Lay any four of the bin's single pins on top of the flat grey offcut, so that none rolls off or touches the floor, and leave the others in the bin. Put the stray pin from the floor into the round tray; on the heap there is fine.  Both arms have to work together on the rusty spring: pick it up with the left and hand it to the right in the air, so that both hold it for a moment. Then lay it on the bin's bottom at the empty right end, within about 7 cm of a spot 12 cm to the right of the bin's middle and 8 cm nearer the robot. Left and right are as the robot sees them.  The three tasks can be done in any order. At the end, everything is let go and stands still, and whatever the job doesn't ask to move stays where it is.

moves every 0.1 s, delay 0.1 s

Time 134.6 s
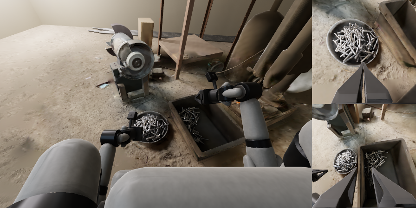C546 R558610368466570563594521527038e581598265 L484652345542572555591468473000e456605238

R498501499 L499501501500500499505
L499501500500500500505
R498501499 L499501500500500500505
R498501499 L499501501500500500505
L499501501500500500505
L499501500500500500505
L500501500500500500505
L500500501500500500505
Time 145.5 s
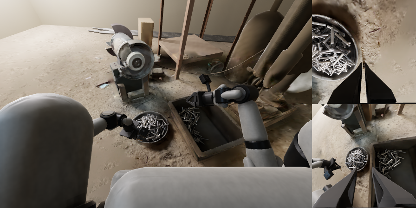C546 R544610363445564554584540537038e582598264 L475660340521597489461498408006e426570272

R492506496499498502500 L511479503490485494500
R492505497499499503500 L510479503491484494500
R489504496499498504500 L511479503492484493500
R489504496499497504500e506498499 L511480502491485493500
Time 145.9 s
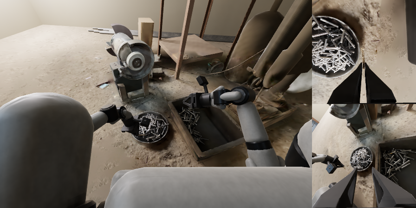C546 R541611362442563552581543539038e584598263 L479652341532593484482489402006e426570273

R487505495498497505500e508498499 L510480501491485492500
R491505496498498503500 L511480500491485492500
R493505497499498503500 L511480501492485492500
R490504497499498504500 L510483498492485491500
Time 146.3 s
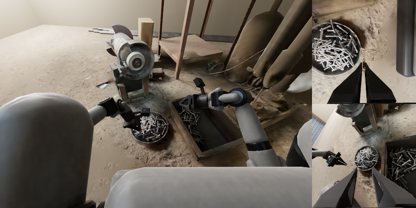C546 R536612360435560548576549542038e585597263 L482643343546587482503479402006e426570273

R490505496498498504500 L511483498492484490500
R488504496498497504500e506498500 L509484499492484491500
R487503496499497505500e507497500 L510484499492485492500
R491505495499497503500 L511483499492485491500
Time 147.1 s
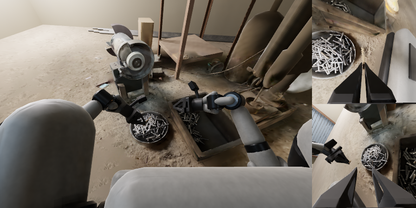C546 R527614356426554540567559545038e587597262 L491630345571570493536455419006e428576269

R488502496499497505500e504498501 L523494501494484490500
R488503496499497504500e504498501 L523495501494485489500
R490504496499498503500 L524494501495485489500
R490503497499498504500 L524494502496484490500
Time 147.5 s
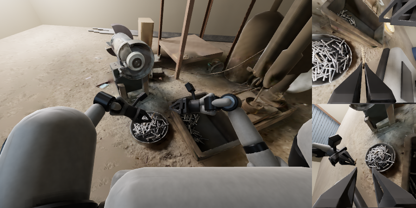C546 R522614354421550536561564547038e587596262 L498627347580560507548444432006e435586265

R490504497499497504500 L524495501497485490500
R491504498499498503500 L521496500497487490500
R494502499499499502500 L516497499498490492500
R498502501 L514496500499492494500
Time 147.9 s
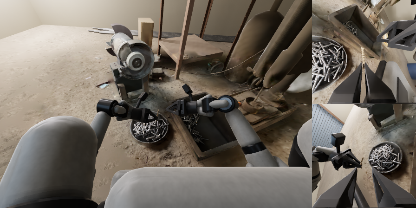C546 R519615353418546533557567547038e587597262 L506626348583551521553437444006e445597260

R499502501 L511496500499494496500
L510497500499495496500e510507495
L509497500500495496500e508506495
L508497501500495497500
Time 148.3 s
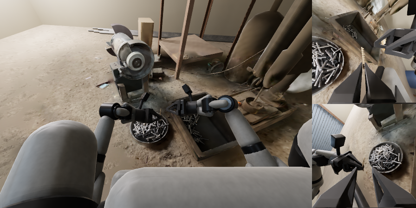C546 R519615353418546533557568547038e586597263 L509625349583548527555434449006e452601257

L509496501500495496500
L506496501501497497500
L503499498
hold
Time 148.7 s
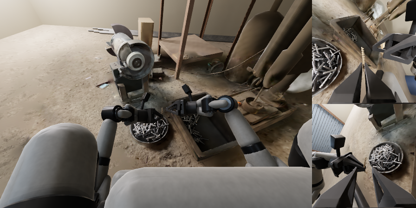C546 R518615353417546533556568547038e586597263 L511625350583546531556433451006e455603256

hold
hold
hold
hold
hold
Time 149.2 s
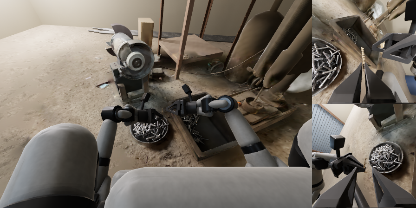C546 R518615353417546533556568547038e586597263 L511624349583546531555433451006e455603255

hold
hold
R494505503
R488509505
R490508504
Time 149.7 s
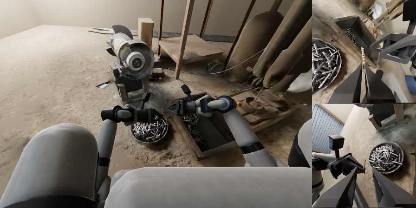C546 R516617354417546532556568547038e586597263 L512624349583545531555432451006e455603255

R493505504
R494505505
R492505503
R494505503
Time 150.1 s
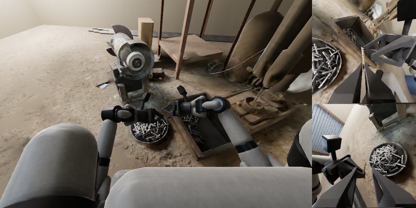C546 R513618355417546532556568547038e584597265 L512624349583545532555432451006e455603255

R496504503
R495504503
R494504503
R496503502
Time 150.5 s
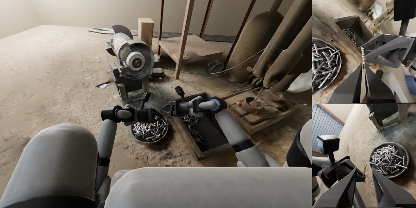C546 R510620356417546532556568547038e582597266 L512624349583545532555432451006e455603255

R499502501500500500468
R501502501500500500468
R501502501500500500482
hold
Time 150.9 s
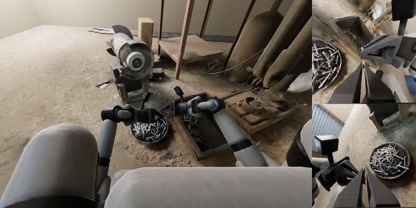C546 R510620356417546532556568547007e582597266 L511624349583545532555432451006e455603255

hold
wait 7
L500501500500500500518
L500501500500500500518
L500501500500500500512
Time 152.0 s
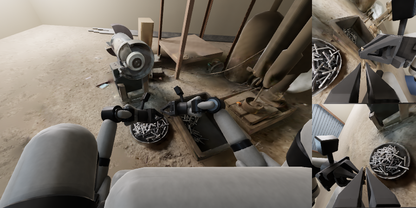C546 R510620356417545532556568547007e582597266 L511624349583545532555432451021e455603255

hold
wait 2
L490495496
L479489492
R511500500501501497500 L479495494
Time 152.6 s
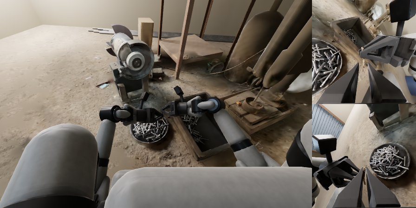C546 R510620356417545532556568547007e583596266 L507621349583545533556433451022e454602254

R522500501501501493500 L487503496
R534500502501502490500 L486506499
R539502502500503488500 L482505502e479491501
R524500501500502492500 L487504503e482492502
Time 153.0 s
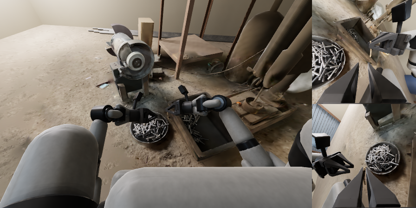C546 R521620357423554534564561546007e586595266 L501622348584544531554431451022e449601253

R523501501500501492500 L485503504
R531502501500501490500 L482502505
R540505503501502487500 L478503505
R539508503501502487500 L480502505
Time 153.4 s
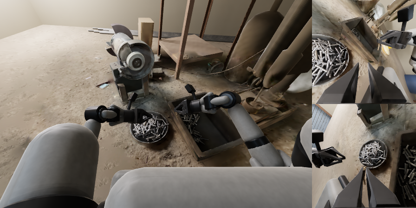C546 R532620357431563535571553545007e591592265 L495624349583546532556432452022e443598253

R536516501500502487500 L489501503
R537519502500503486500 L495499502
R534521502499503487500 L500498501
R534523502499503487500e515488501 L501498501
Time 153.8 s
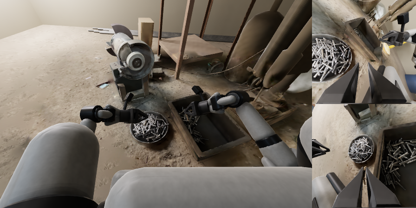C546 R545626357443574537581541543007e597588265 L492624350583546532556433452022e441596254

R534525502499502486500e515487502
R532525502499502486500
R531524503499502487500
R530525502499502487500
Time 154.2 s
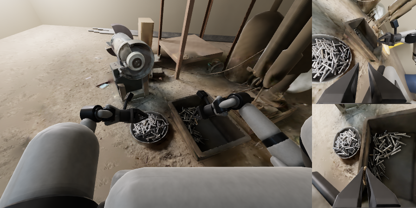C546 R557636358459584536588526540007e601585265 L492624350583546532556433451022e441596254

R530525502499502487500
R530525502499503487500 Le495498501
R530525503499502487500 Le495498501
R529525503498502487500 L497504501
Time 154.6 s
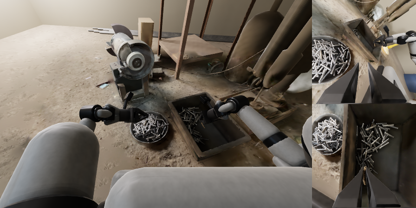C546 R569647358475590535592511536007e602583267 L491623350584545532555432451022e440596254

R528525502498502487500 L499504500
R528524503499502487500 L500503500
R524525503498502488500 L500503500
R525525503498502488500 L500502500
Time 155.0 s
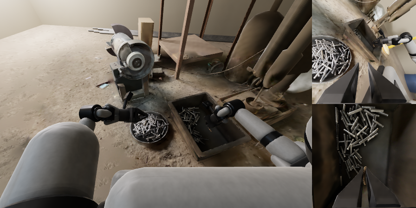C546 R581658358493595531594496534007e600582270 L491623350583545532555432451022e440596254

R525523505498502488500
R524524504498502488500
R522523504499501490500
R518521504499500493500
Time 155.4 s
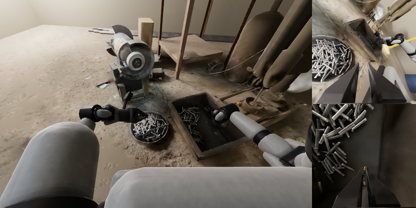C546 R592668358510596527593481531007e596582275 L491623350583545532556433451022e440595254

R513515503499500495500
R508511504
R505510504
R507510502
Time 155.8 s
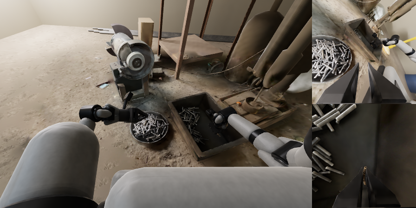C546 R598673359514595526592478531007e593582278 L491623350583545532555433451022e440595254

R506509501
R502505503
R499505503
R498506503
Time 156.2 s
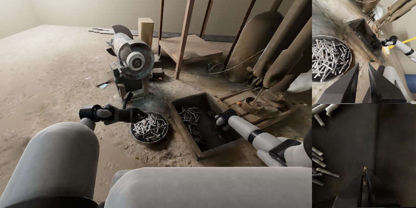C546 R600676359514596526592478531007e592582279 L491623350583545532555433451022e440595254

R498508502
R499506502
R499504503
R499503504
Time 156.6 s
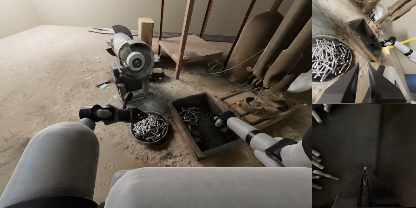C546 R600679358514596526592478532007e591582280 L491623350583545532555433451022e440595254

R499502503
R499501503
R500500503
R500500502
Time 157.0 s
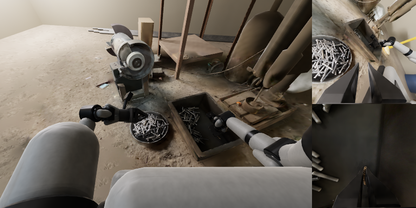C546 R600679359514596526592478532007e590582280 L491623350583545532555433451022e440595254

R500500503
R500500502
R499500502
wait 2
R500500501501500500508
R500500501501500500508
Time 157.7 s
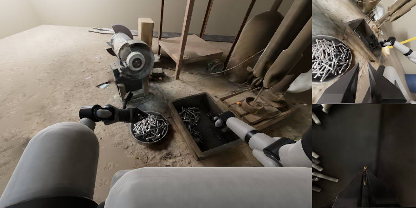C546 R599679359514595526592478532009e590582281 L491623350583545532555433451022e440595254

R500500500500500500506
hold
R501498497
R500495496
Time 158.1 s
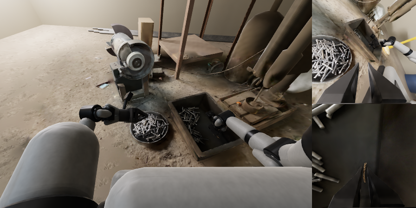C546 R599678360513595527592478532014e591582280 L491623350583545532555433451022e440595254

R500487495
R500483492
R498485491498493500500
R498487491496487501500
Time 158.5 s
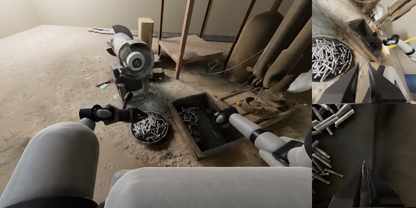C546 R598670360512595529591478534014e596579277 L491623350583545532555433451022e440595254

R497486492495484501500
R498482496496483501500
R495481499497483501507
R493484496497483501507
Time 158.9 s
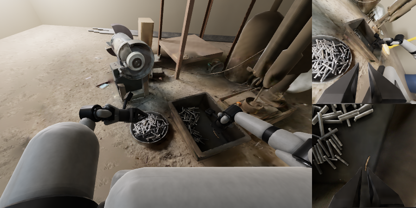C546 R595666356504597524583484553015e602574276 L491623350583545532555433451022e440595254

R488490493496482501500
R487493492495482501500
R487499493496482501500
R486503494496482500500
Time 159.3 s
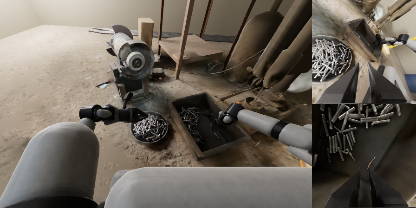C546 R589662353495598517565490575020e606566277 L491623350583545532555433451022e440595254

R487509492495482500500
R489512492495483500500
R488513494495483500500
R487513494495483500500
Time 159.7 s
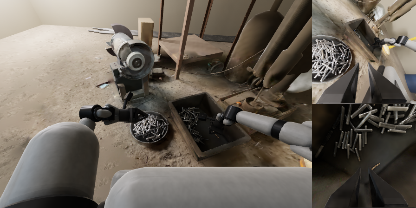C546 R585666350492599509544496590020e605564279 L491623350583545532555433451022e440595254

R491508497497489500500
R493508497498491499500
R494509497498490499500
R493510495497490500500
